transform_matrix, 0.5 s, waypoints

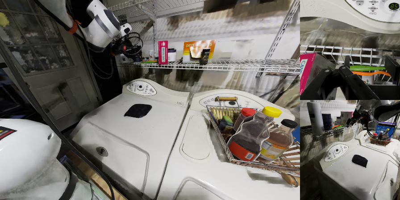R 661 112 349, 63 -18 -76, 10 98 -16, 60. Camera 62 -322 441, 74 44 -51, 48 -87 -6
matrix: -0.771 0.098 0.629 0.661 -0.024 0.983 -0.183 0.112 -0.637 -0.156 -0.755 0.349; gripper: 0.060

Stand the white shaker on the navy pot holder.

matrix: -0.640 -0.081 0.764 0.774 -0.049 0.997 0.064 0.109 -0.767 0.004 -0.642 0.395; gripper: 0.061
